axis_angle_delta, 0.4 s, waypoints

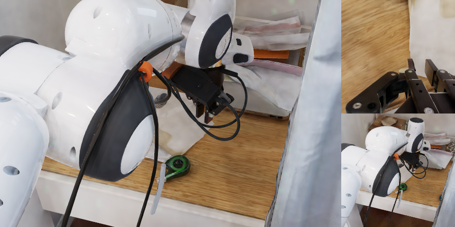R 751 72 59, -1 0 -100, 16 99 0, 22. Camera 52 -303 860, 59 39 -71, 55 -84 -1

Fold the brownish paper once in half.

position: 0.4 0.1 -3.9; rotation: -0.14 -0.71 -0.69 0.9; gripper: 2.2
